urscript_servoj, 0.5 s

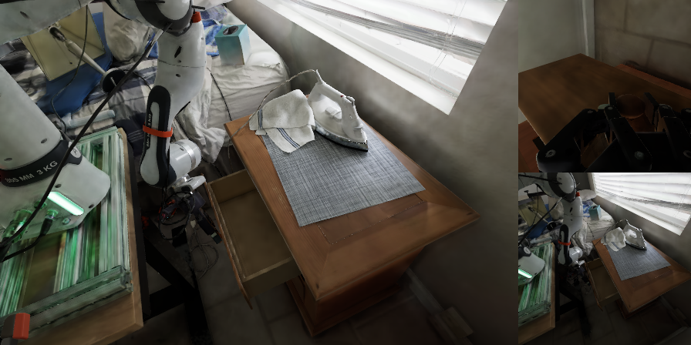R joints 24 81 -1 -122 -107 131 137, 229 -51 88, 24 -68 -70, 1 72 -70, 38. Camera 280 -503 815, 18 65 -74, 91 -39 -12
servoj([0.4120, 1.4116, -0.0095, -2.1303, -1.8735, 2.2892, 2.3912])
rq_move(145)

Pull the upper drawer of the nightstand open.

servoj([0.3975, 1.4066, 0.0013, -2.1430, -1.8516, 2.3024, 2.3701])
rq_move(255)
